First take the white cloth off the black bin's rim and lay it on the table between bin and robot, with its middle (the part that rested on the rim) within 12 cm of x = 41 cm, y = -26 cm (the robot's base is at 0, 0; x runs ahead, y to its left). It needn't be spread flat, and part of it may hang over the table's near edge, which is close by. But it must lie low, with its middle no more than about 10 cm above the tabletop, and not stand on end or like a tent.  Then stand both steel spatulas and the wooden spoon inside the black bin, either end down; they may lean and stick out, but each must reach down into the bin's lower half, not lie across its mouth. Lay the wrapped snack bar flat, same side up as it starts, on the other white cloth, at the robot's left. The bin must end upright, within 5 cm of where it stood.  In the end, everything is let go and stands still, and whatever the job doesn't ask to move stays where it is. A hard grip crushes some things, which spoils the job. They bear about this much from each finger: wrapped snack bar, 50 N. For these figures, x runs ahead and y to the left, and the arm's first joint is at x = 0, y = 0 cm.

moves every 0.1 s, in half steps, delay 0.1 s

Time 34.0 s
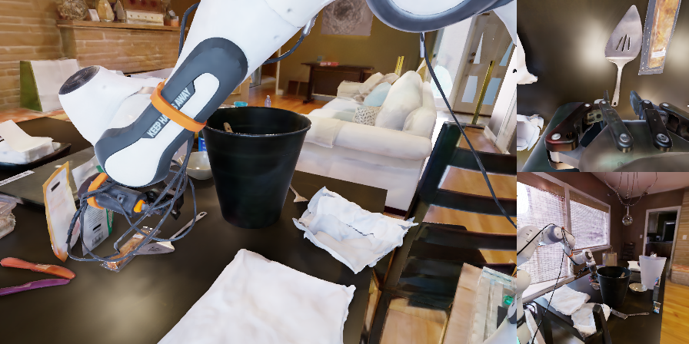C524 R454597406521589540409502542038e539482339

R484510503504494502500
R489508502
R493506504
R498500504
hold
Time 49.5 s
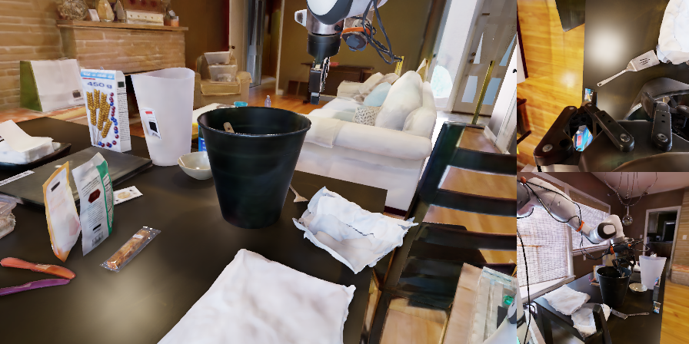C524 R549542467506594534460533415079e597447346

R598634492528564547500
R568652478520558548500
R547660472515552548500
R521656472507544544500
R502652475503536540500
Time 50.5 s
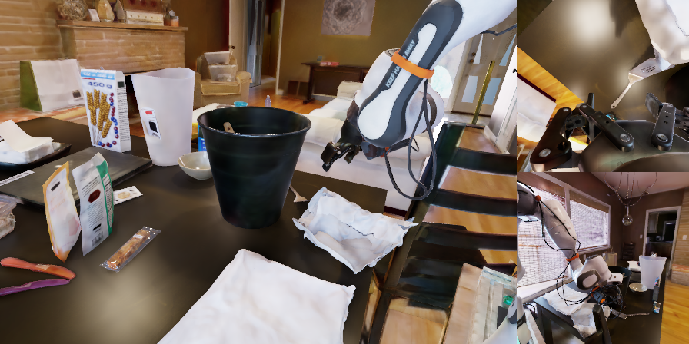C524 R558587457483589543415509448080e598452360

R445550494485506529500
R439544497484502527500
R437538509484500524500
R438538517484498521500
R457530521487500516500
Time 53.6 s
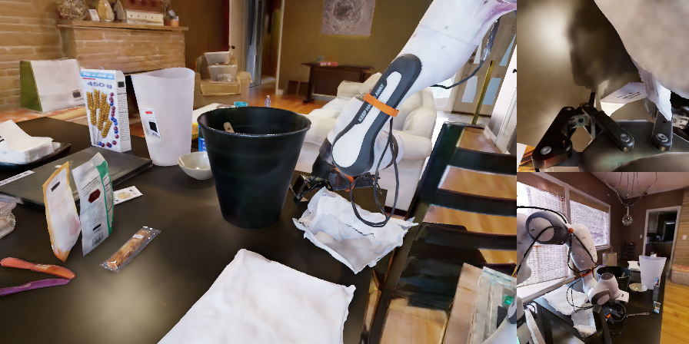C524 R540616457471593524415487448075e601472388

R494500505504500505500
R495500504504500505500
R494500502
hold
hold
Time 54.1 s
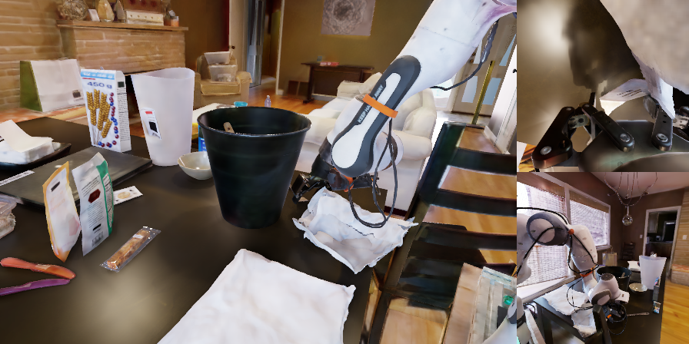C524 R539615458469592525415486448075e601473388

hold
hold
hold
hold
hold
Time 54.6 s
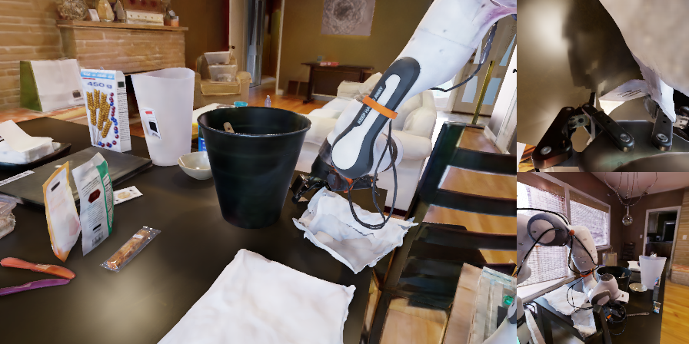C524 R539615458469591526416486448075e601473388

hold
hold
hold
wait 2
R500500497500502500460
R500500497500502500460
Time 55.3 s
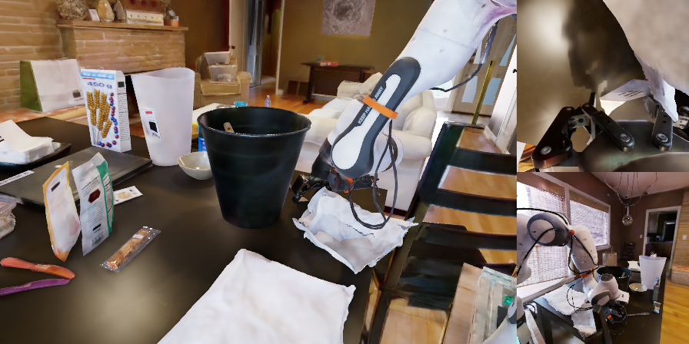C524 R540616458469591526416486448073e602473388

R500500497500500500460
R500500497500500500460
R500500497500500500460
R500500497500500500460
R500500497499500498460
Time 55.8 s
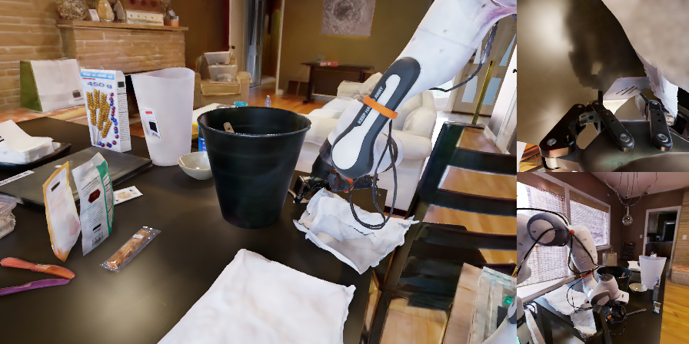C524 R540615459469591526416486448054e602473388

hold
hold
hold
hold
hold
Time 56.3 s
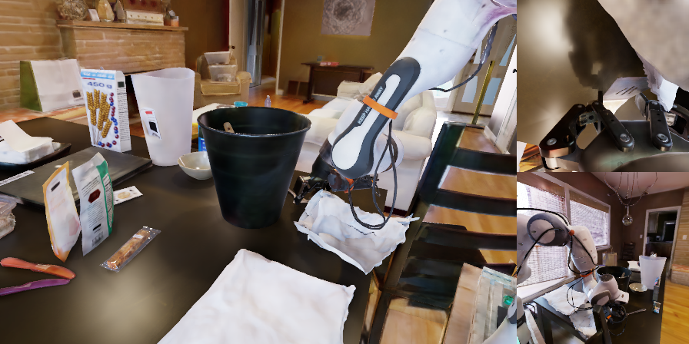C524 R540615459468591526416486448054e602473388

hold
hold
hold
hold
hold
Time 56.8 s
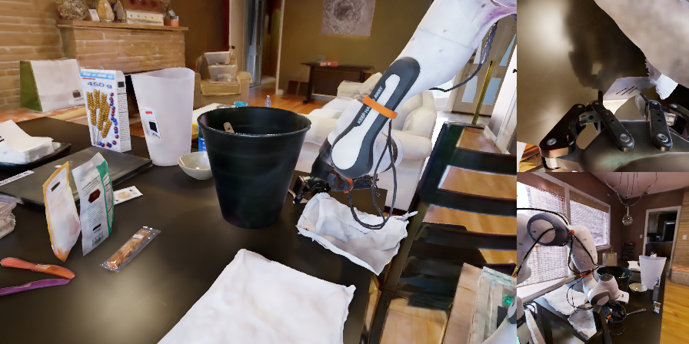C524 R539615458469591526416486448054e601473388

hold
hold
hold
hold
hold
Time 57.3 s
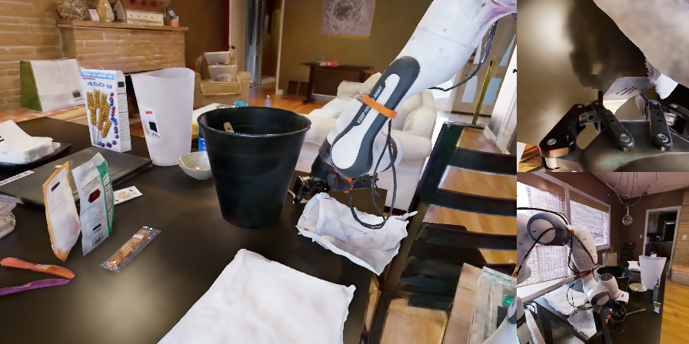C524 R539615458469592526416486448054e602473388

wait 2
R500496516
R498492531
R503470547498500501490
R508448562497498503490
R527416569493494504490
R548392572490490503490
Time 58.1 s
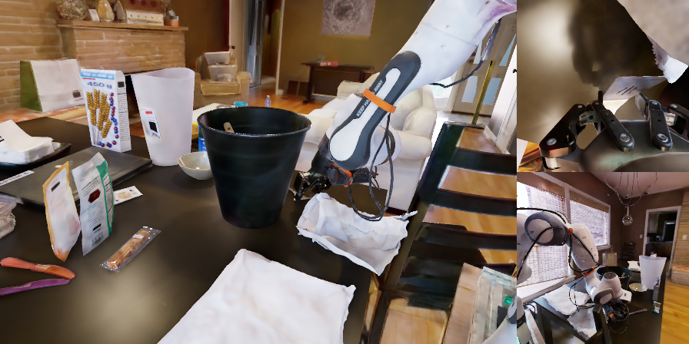C524 R541612462470593522416485448054e607471387

R571364568484484503490
R584346565480480504490
R581328554478478505490
R576316548477476507490
R558308537480476507490
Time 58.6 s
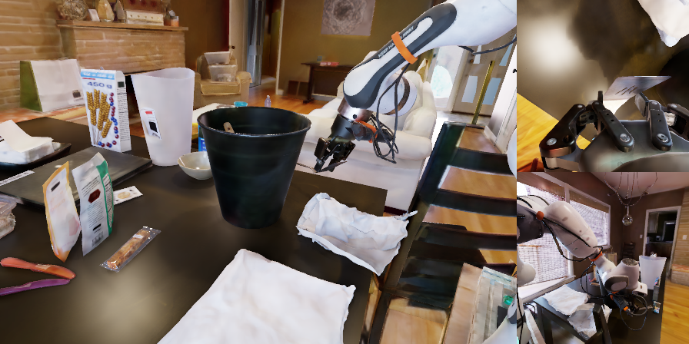C524 R557587469470595502422477442054e622466379

R546300529480476507490
R527294516482478507490
R516290507482478507490
R499292496485480507490
R487294488487480506490
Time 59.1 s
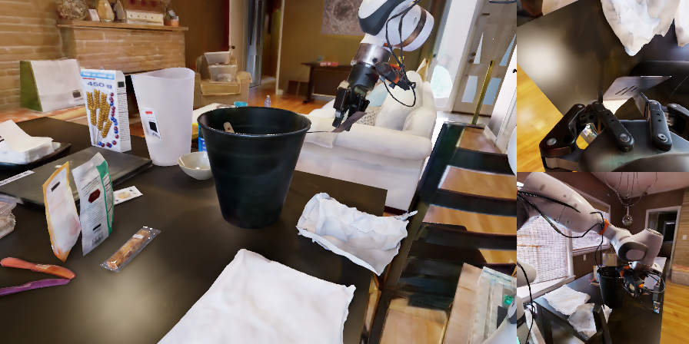C524 R561553467470593480432465436054e623460372

R466306476491480505490
R450314469493480504490
R425336456494480500490
R409354446496480495490e448494500
R390396436498480489490e440496504
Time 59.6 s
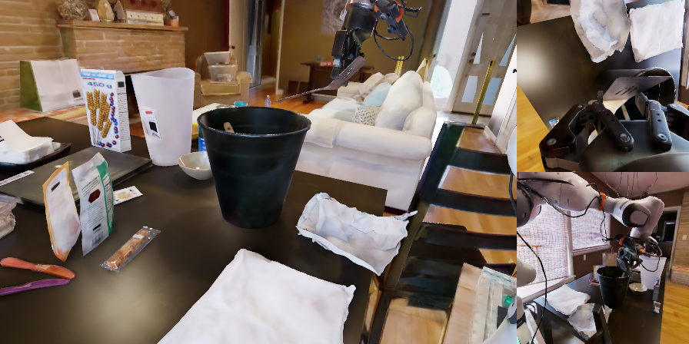C524 R549522454476591466443459429054e615457369

R378430431501480483490
R379492435503478476490
R389544445507478468490
R416600467510478462490
R432638482510478462490
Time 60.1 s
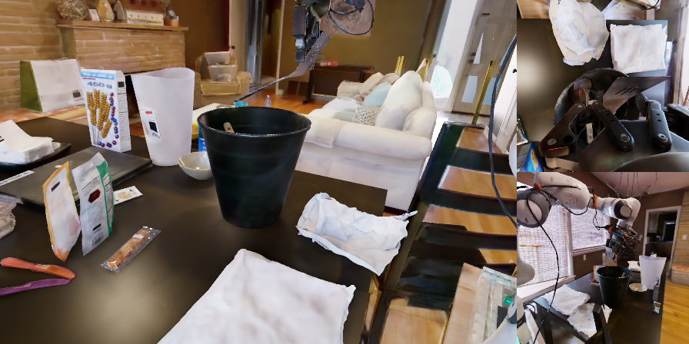C524 R524519434499593463453467418054e602458371

R453666501508480467490
R463678516509484471490e447556564
R472676529510488478490e453554559
R477668538513490484490
R483650541514494488490
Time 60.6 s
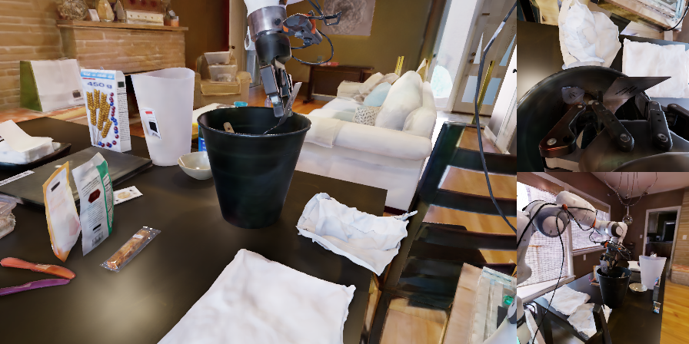C524 R518549426526590466462478410054e592464378

R487634543513496491490
R488618544513498494490
R488606544513500497490
R487592543511502501490
R487582540511504504490
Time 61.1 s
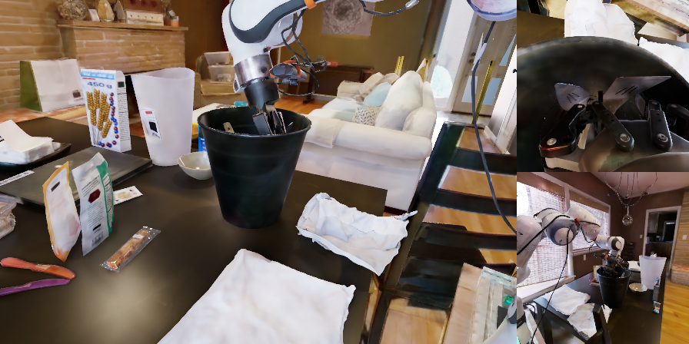C524 R518569426535588469465482408054e587471384

R489560539511504504518e493520516
R490542538512506505518e495512510
R490528538512504505518
R489518533512504505512
R492516533510504505500
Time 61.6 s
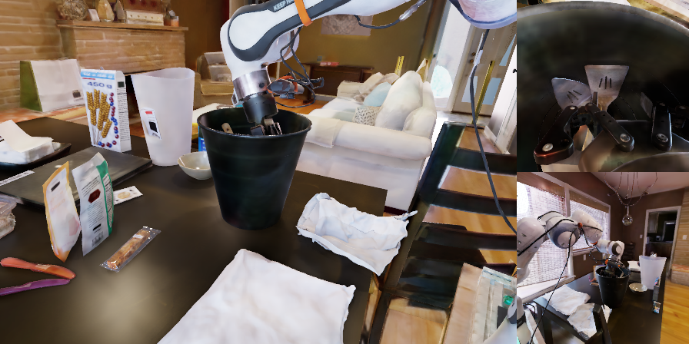C524 R517574427535588469465482408072e586473385

R492516533510504505500
R493516532510504505500
R494512524507504502500
R495508512
R495506504
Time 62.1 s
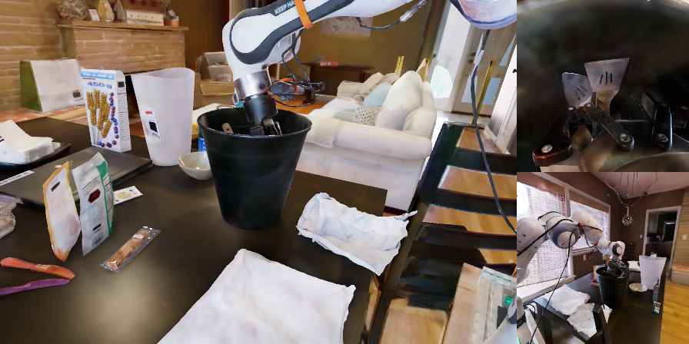C524 R517576431533590473464486408072e586474386

R496504501
R497502500
hold
R497498500
R496496501
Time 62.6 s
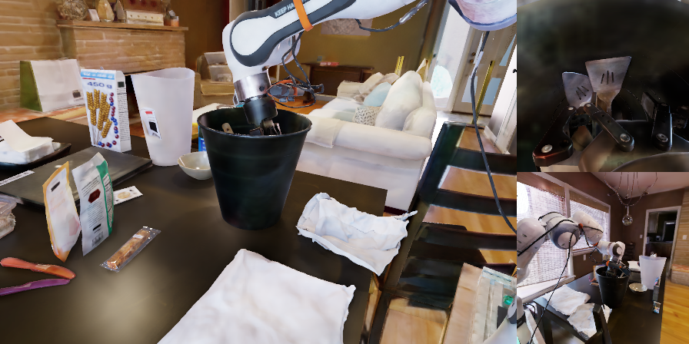C524 R517577431533590473463486408072e586474386

R496496501
R497496500
hold
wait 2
R493476501500504500500
R486452502500510500500
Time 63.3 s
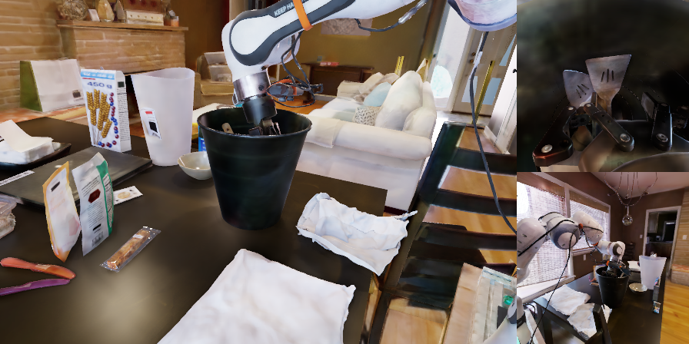C524 R516576432533591473463486408072e586474386

R469418500501524502500
R456392495500536503500
R433368484501552504500
R418352472503560503500
R401352456506566500488
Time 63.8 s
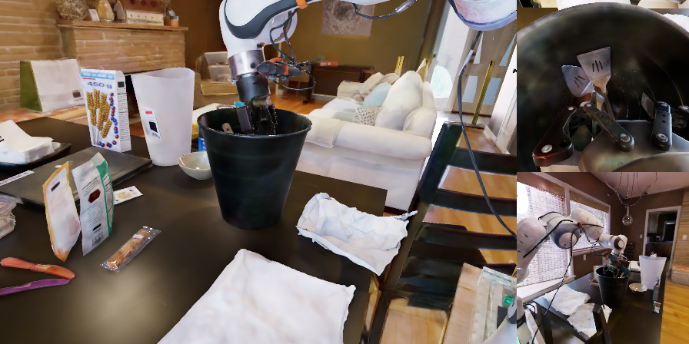C524 R506560433524592470443488418072e583473384

R388356440507568499488
R374382424509568498491e450478451
R368404413510566499500e446480449
R365450407511564498500
R362484407513564500500
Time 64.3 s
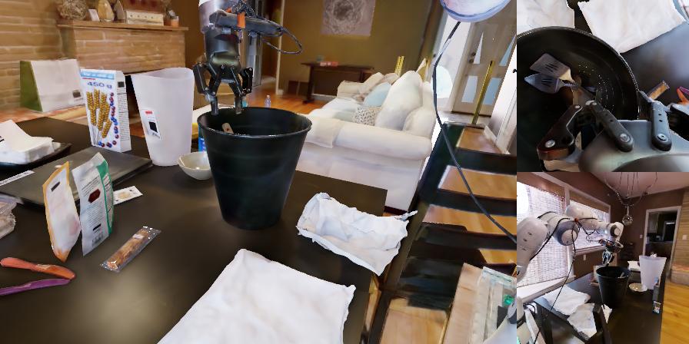C524 R481540420510595470415493448059e575472378

R366532415514564501500
R373566422514562504500
R388604430512560505500
R398628440511558507500
R413648451512556508500
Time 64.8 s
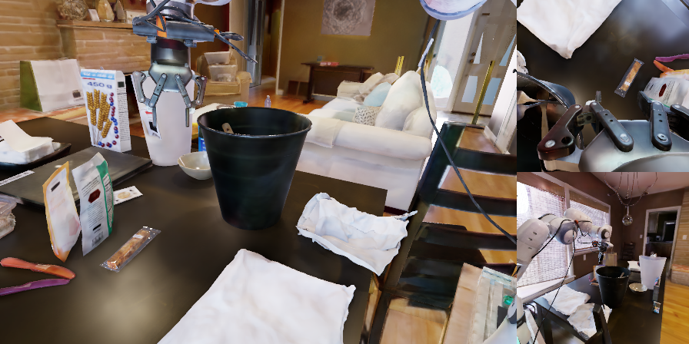C524 R454551404498597478402494482059e565473373

R423656463514554507500e458516478
R437658475516550507500e454522477
R443656483518548506500
R455640491516542507500
R465628499515538505500
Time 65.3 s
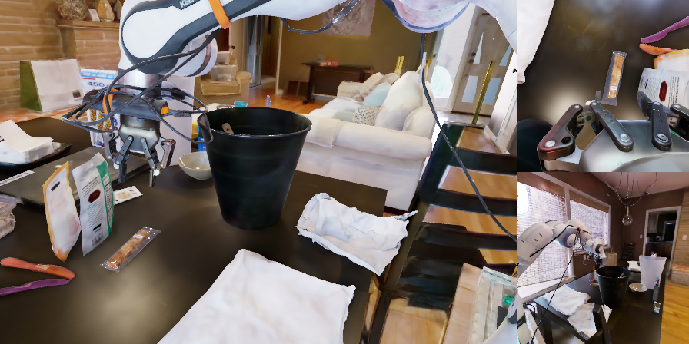C524 R439581397488598488401490512059e557479371

R477606507512530505500
R486588512511522504500
R496554514508514503500
R502526514505508503500
R506504516504506502500
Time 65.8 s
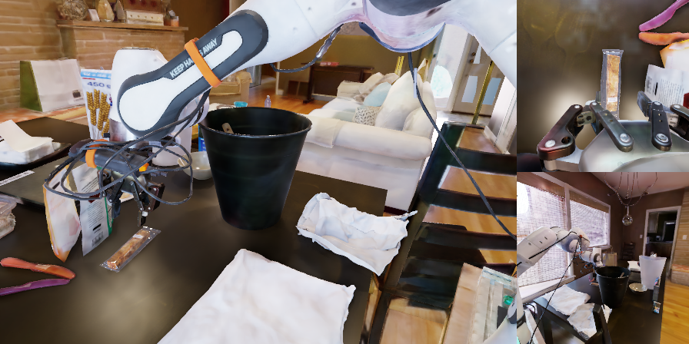C524 R434598396485599493404487524059e551486370

R507494515
R507494515
R507494515
R508494512
R508492506
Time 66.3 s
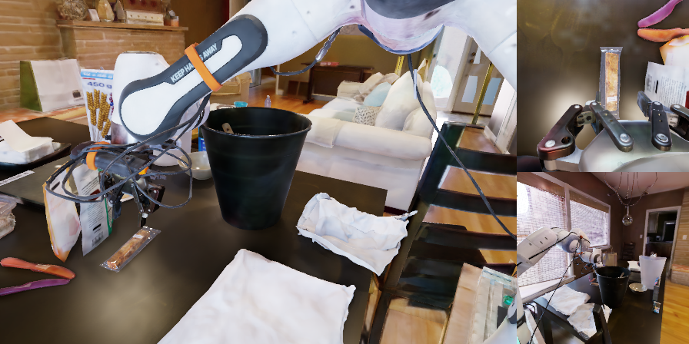C524 R434598398484599494404486526059e550486370

R508492501
R507494496
R508498493
R506500495
R506502498
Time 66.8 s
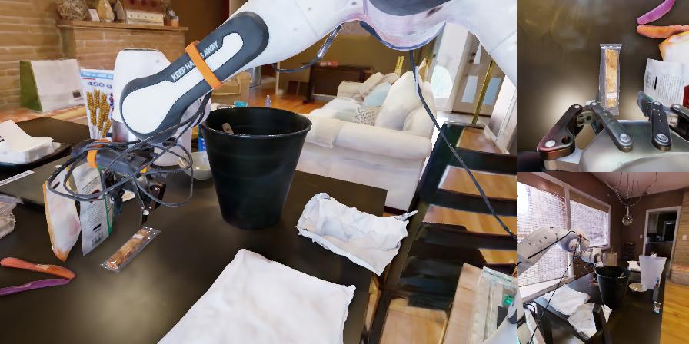C524 R435597398484599496404486526059e551485370

hold
hold
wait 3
R494522500
R492544499
R489570499
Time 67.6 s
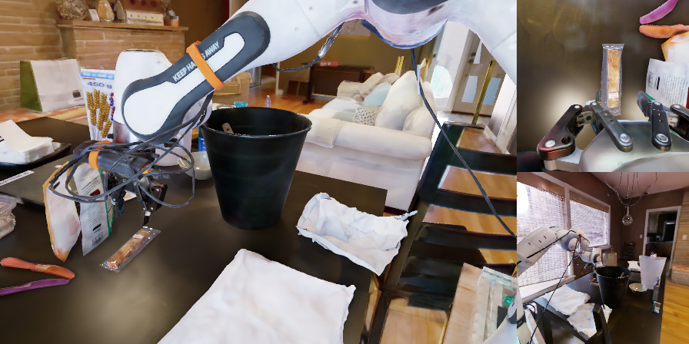C524 R436598398485599496404486526059e550486370

R485590497
R480594498
R477588498
R476570502
R474556507
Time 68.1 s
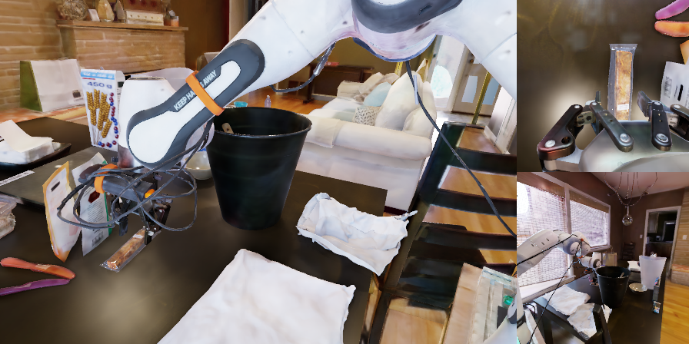C524 R436611396485599494404487526059e548491371

R474538509
R477526510
R477518510503498500490
R479514510503498500490
R481514508503498500460
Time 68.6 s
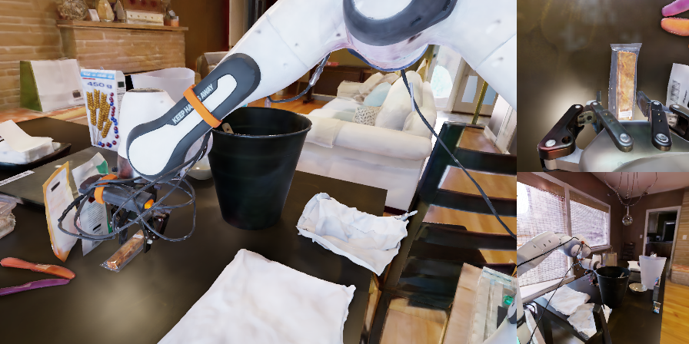C524 R435614397484599494404486526049e546494371

R482516507503500500460
R487516506502500499460
R488512505500500500462
R493506504500500500471
R500506503499500498473
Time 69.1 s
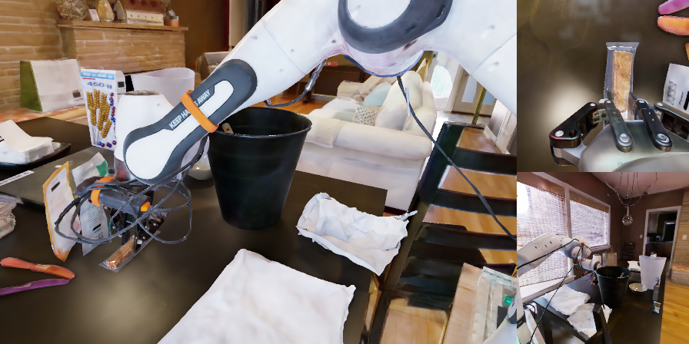C524 R433615397483599496405485526026e545496371

R504506499499500498473
R507506499499500498473
R507506499
R507506499
R506506498
R506506498
R506506498
R506506498
R506506498
R506506498
R506506498
R506506498
R506506498
R506506498
R506506498
R506506498
R506506498
R506506498
R506506498
R518488490
R527470482
R555460466
R582448448499502498490
R618436428
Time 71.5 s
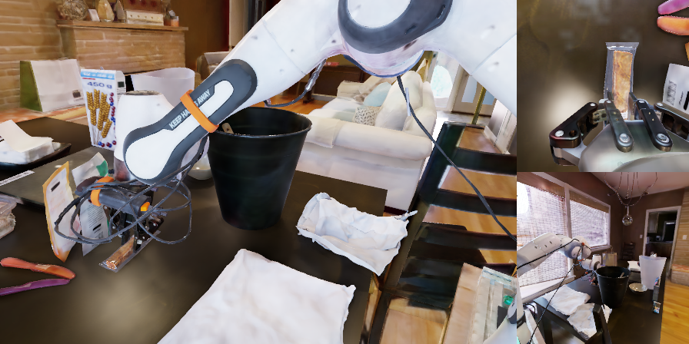C524 R435615396485599495404487526026e547492371

R641426416
R665418403501502502490
R682414396504504502490e614326424
R693414393504504502490e621330404
R697412392504506505490
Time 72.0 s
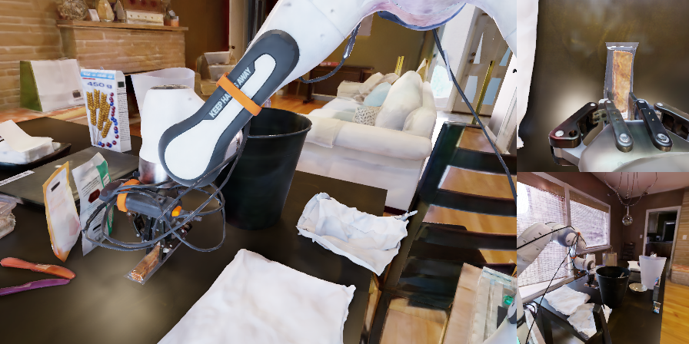C524 R457609381487599494404489526026e558475366

R695426396504508505490
R692440404504508505490
R681464416505508506490
R667484425505508506490
R648498439507506508490
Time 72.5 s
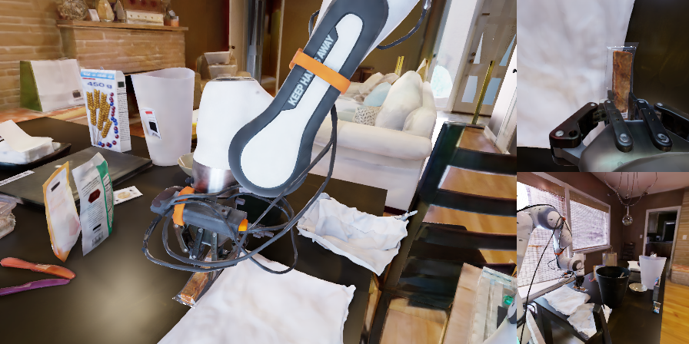C524 R486604362487599493405490529026e572458353

R632504448507506508490
R610508459507504508490
R593510467507506508490
R568508481508506506490
R549508490508506506490
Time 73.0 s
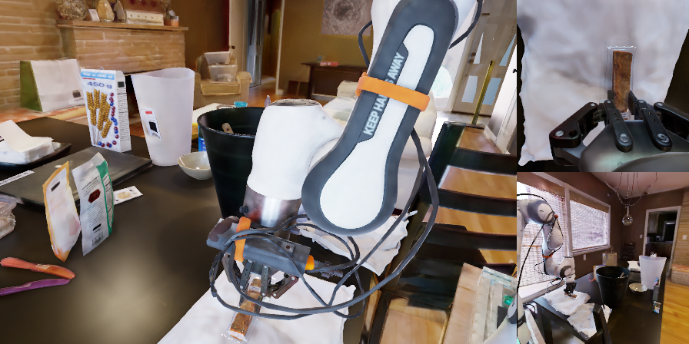C524 R505610351487599493405490530026e576453348

R528498499508504506490
R515492503505502506490
R515488503504502505535
R514488504504502505535
R514488504504502505535
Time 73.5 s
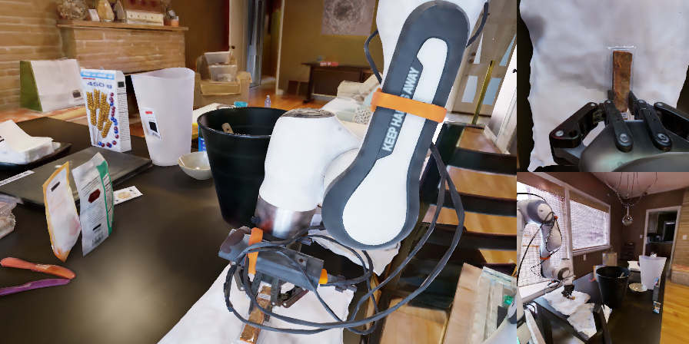C524 R506611351486599494406489531034e576453347

R512488505504502505527
R509486508505502506518
R507486508504502505509
R502488506
R500492503
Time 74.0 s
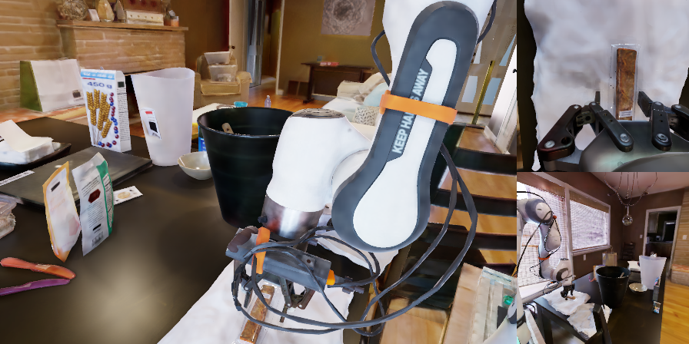C524 R508610351484599496406486532061e576453346

R498496501
hold
R497502497
R497504497
R497504497
R497504497
R497504497
R497504497
R497504497
R497504497
R497504497
R497502497
R497502497
hold
